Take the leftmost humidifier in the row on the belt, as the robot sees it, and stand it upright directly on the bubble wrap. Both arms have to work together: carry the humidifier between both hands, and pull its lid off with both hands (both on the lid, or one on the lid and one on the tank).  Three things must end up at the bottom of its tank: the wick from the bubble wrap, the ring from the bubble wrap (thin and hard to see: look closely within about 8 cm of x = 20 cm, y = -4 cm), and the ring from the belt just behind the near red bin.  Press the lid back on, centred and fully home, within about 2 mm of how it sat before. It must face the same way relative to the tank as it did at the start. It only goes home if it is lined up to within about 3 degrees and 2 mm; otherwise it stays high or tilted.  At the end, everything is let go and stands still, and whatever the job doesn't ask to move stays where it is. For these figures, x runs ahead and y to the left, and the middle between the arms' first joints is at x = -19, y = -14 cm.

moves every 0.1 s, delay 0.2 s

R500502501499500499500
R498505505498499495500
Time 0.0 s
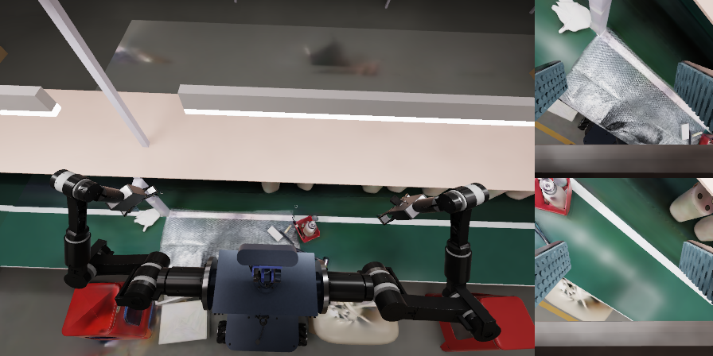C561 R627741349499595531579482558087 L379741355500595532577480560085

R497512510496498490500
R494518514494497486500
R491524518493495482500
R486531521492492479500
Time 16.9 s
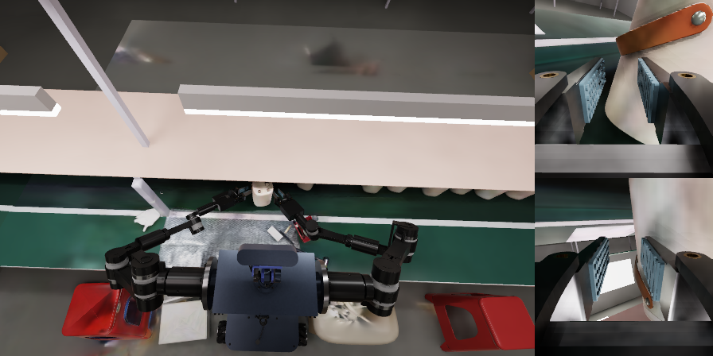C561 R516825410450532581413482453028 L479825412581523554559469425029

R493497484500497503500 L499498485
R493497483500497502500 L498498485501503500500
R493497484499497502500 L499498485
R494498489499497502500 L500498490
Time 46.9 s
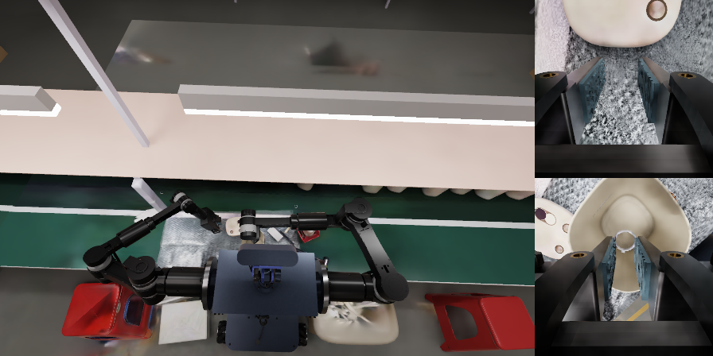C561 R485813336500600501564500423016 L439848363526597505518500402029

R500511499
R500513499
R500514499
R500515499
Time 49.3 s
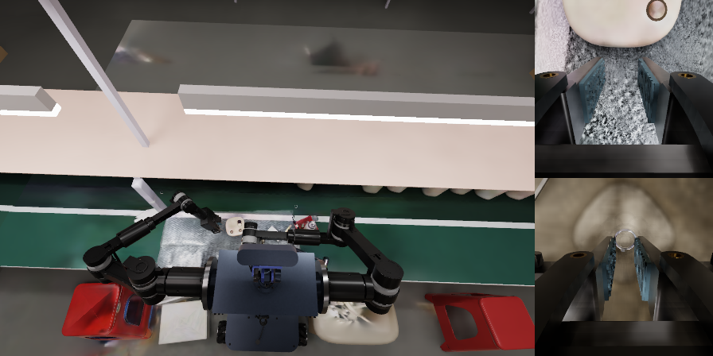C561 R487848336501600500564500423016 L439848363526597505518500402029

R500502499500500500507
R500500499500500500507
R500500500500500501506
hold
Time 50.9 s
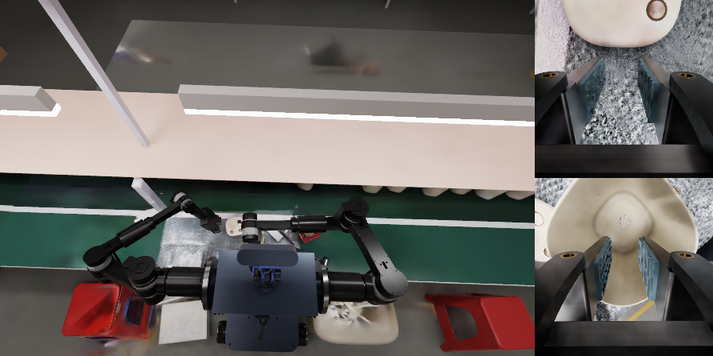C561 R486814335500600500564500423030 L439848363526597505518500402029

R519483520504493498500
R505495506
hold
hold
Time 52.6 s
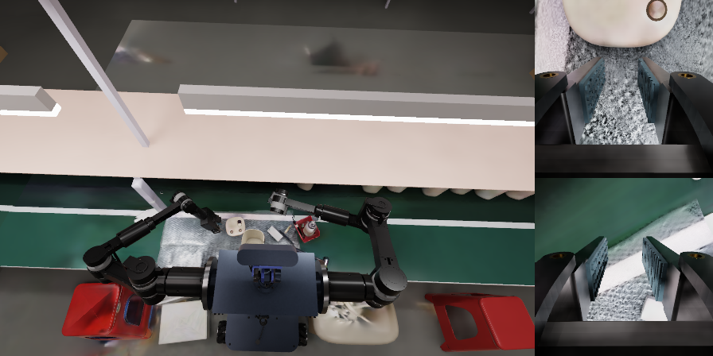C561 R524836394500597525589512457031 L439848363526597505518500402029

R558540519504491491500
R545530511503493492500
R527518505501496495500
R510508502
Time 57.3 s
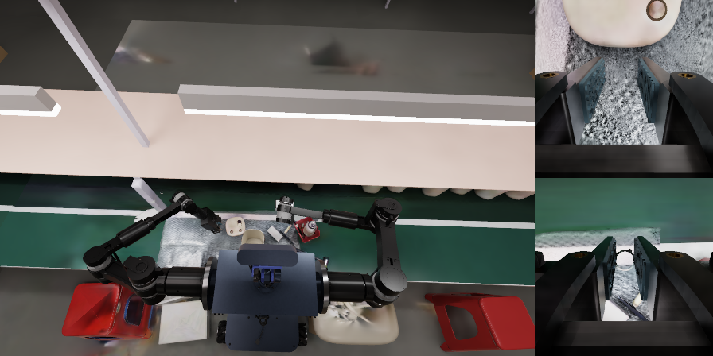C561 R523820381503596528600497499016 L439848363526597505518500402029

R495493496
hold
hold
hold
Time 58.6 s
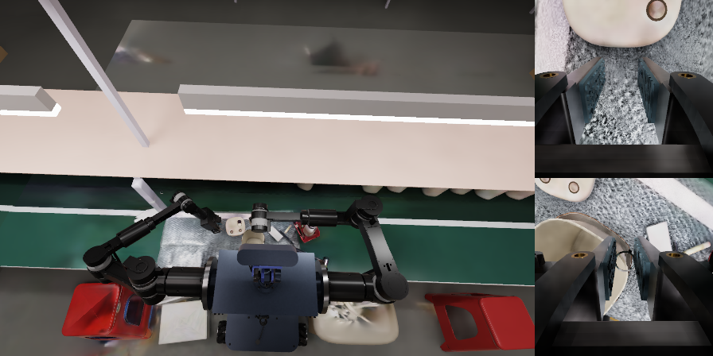C561 R491812345500600505583498555016 L439848363526597505518500402029

R494499487498496500500
R499500498
hold
hold
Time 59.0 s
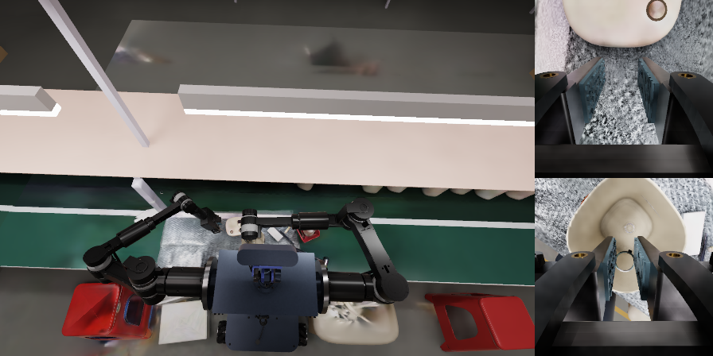C561 R486811336500600500577500563016 L439848363526597505518500402029

hold
R501506499
R501512498
R501514497
R501510498
R501510499
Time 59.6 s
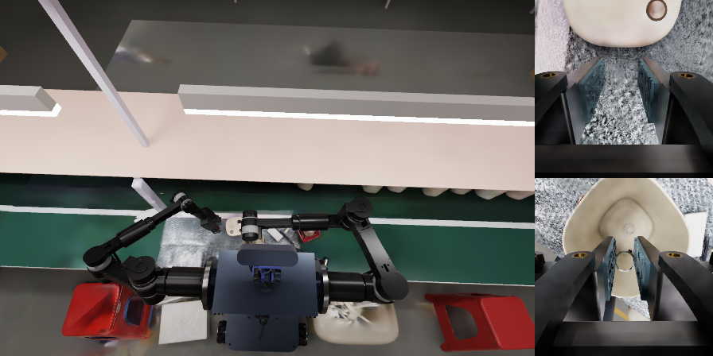C561 R486815336500600501577500563016 L439848363526597505518500402029

R500513500
R500515500
R500515499
R500514499
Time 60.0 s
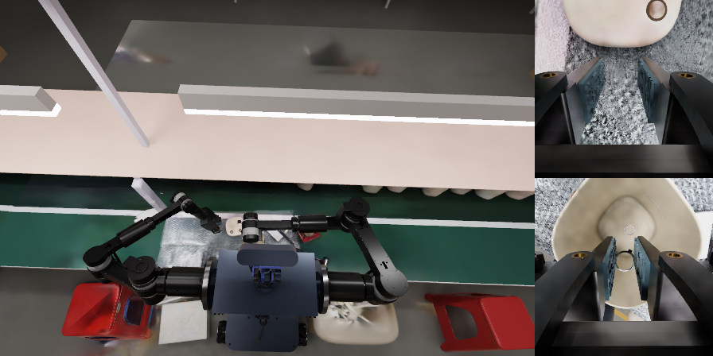C561 R486820336500600501577500563016 L439848363526597505518500402029

R501514499
R501514500
R500514500
R500514499
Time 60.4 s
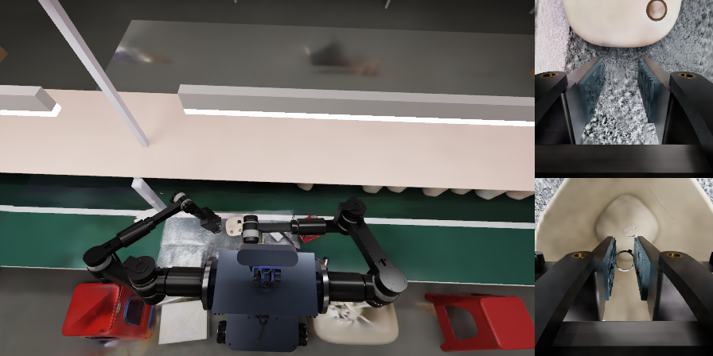C561 R486826336500600501577500563016 L439848363526597505518500402029

R500514499
R501514500
R501515499
R500515499
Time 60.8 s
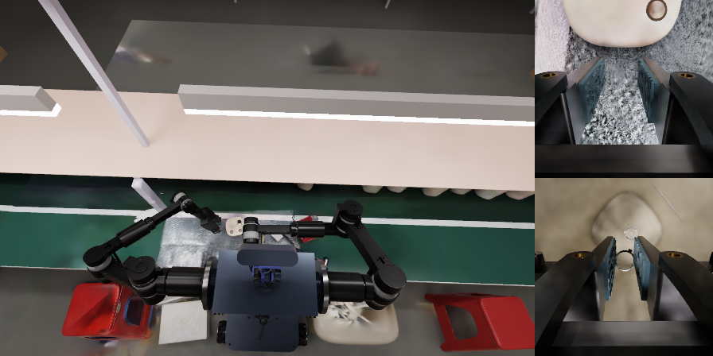C561 R486831336500600501577500563016 L439848363526597505518500402029

R500513499
R500513500
R500514500
R500515499
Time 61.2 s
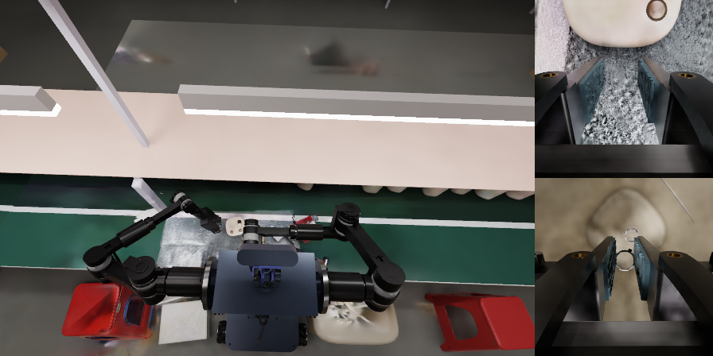C561 R487837336500600501577499563016 L439848363526597505518500402029

R500514499
R500514499
R501513500
R501513500
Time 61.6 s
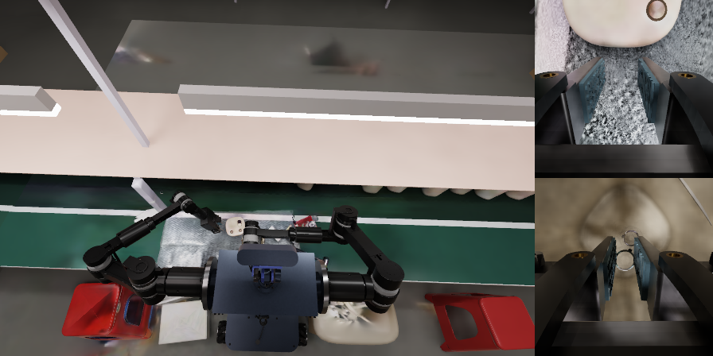C561 R487843336500600501578499563016 L439848363526597505518500402029

R500514499
R500515499
R500509499
R500502499500500500508
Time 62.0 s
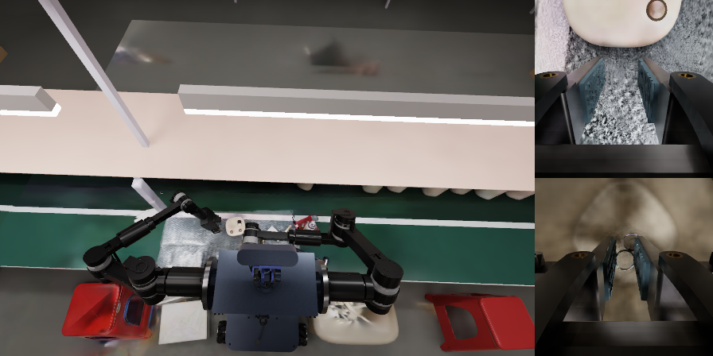C561 R487849336500600500578500563016 L439848363526597505518500402029

R500500500500500500508
R500500500500500500507
hold
hold
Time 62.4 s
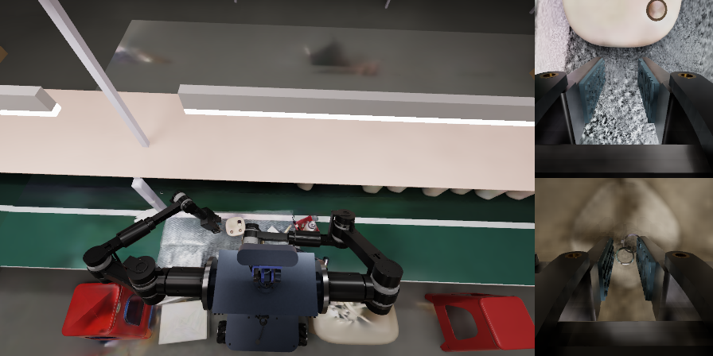C561 R487850336500600500578499563021 L439848363526597505518500402029

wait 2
R500484500
R499468500
R499457501
R500452502
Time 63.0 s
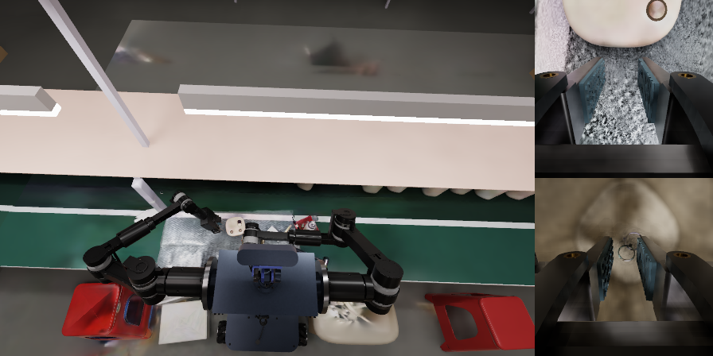C561 R487843336500600500578500563021 L439848363526597505518500402029

R500450502
R499450502
R499453502500499500509
R500456502501499500509
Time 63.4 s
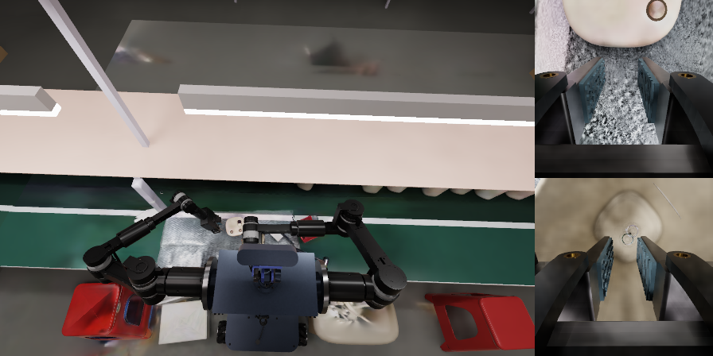C561 R487823336500600500578500563021 L439848363526597505518500402029

R505465509506506500507
R511473516510512500500
R514475520512513500500
R515475521512512500500
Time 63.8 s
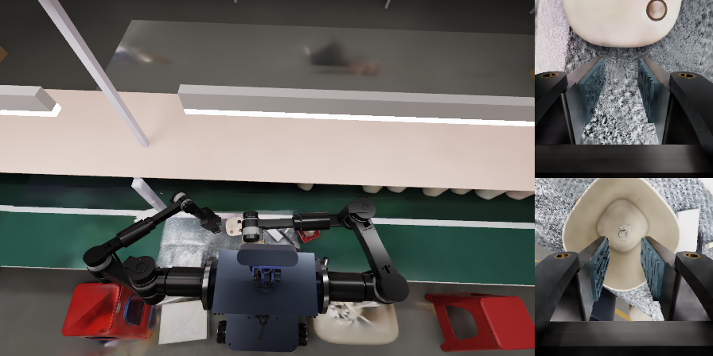C561 R489808338500600507583496556028 L439848363526597505518500402029

R510485513507506500500
R503496504
hold
hold
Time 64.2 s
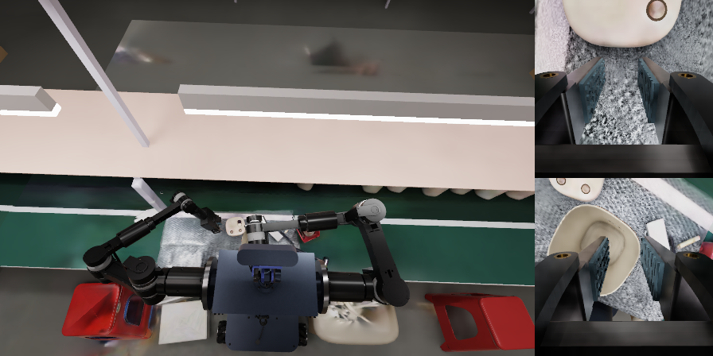C561 R492801344502598518588490546028 L439848363526597505518500402029

R501501502500502500500
R504506509501507501500
R508512516501512503500
R514519522501517504500
R519526526502523504500
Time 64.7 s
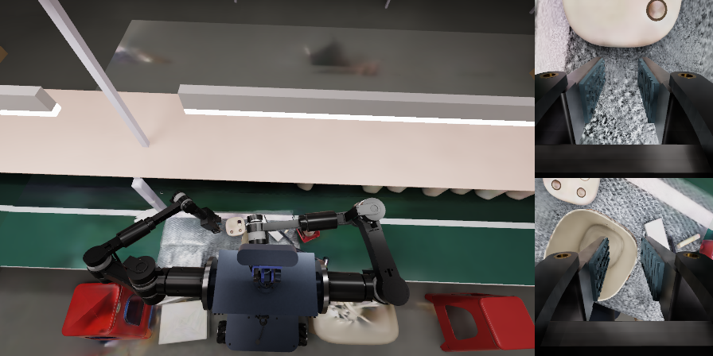C561 R494804347501598518592492537028 L439848363526597505518500402029

R525534527502526503500
R531540526502528503500
R537545522502529502500
R540548516503529501500
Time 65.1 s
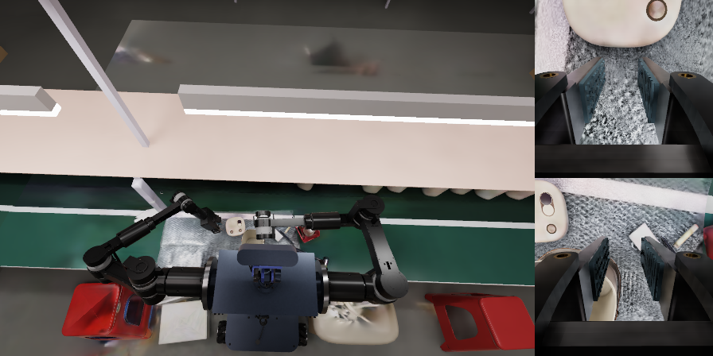C561 R505817358504598521600497499028 L439848363526597505518500402029

R542549509503528501500
R542547503503526500500
R540542498503523499500
R534534495503518499500
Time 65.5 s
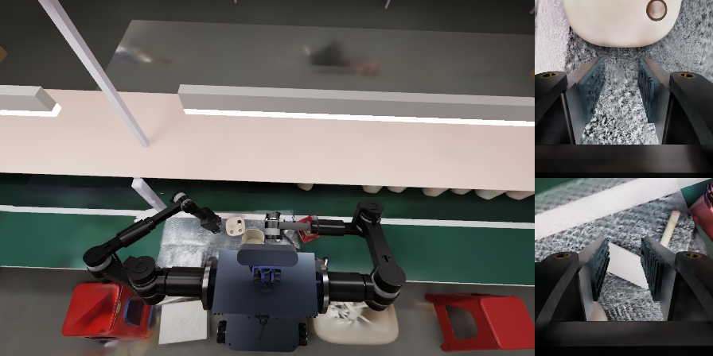C561 R522836363512597523591499458028 L439848363526597505518500402029

R527525494502513499500
R516515495501507499500
R506506498
hold
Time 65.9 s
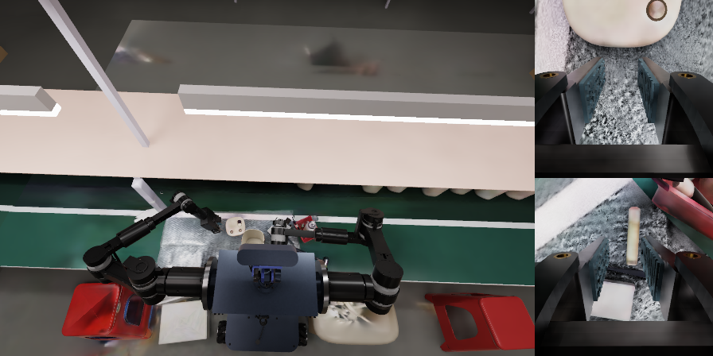C561 R533847361518596524580500440028 L439848363526597505518500402029

hold
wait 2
R502504501
R503509501
R504510501
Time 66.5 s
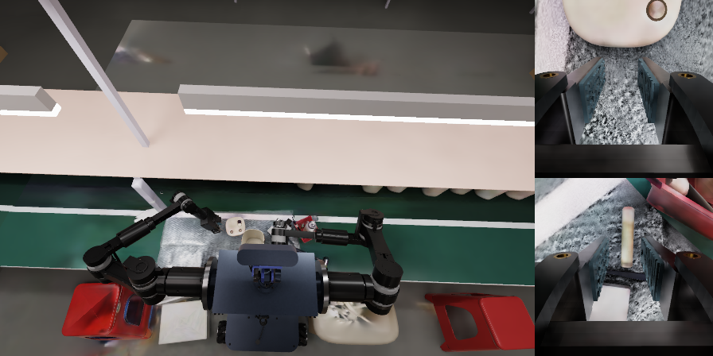C561 R534848361518595524580500440028 L439848363526597505518500402029

R503509501
R502508502
R501507501
R501504501
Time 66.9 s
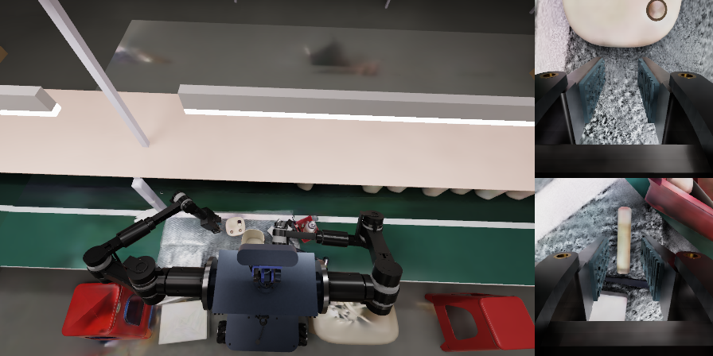C561 R535852361518595524580500440028 L439848363526597505518500402029

R501503501
R501503501
R501502500
R500501500500500500481
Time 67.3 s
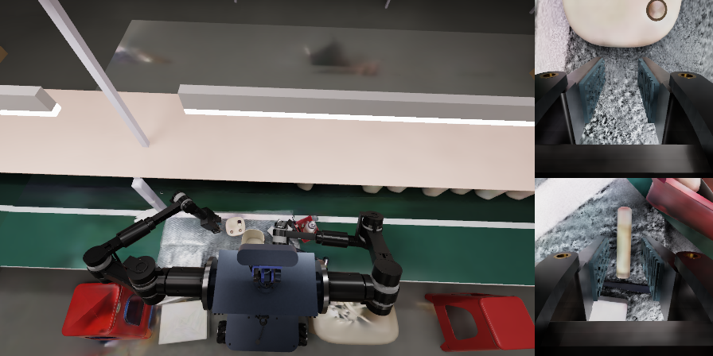C561 R535853362518595524580500440028 L439848363526597505518500402029

R500500500500500500481
R500500500500500500487
hold
hold
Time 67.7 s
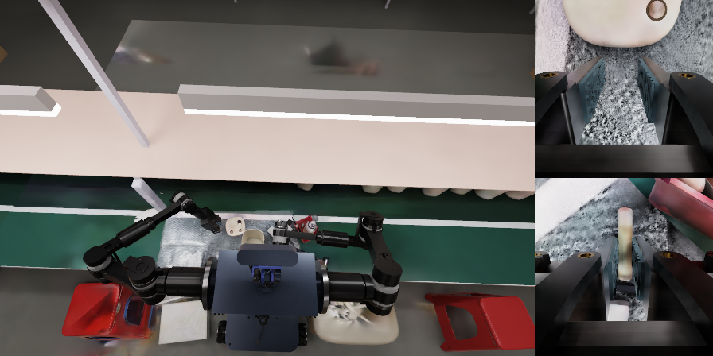C561 R535853362518595524580500440011 L439848363526597505518500402029

hold
R498493498
R497487497
R482476493498503502500
R467467489497505504500
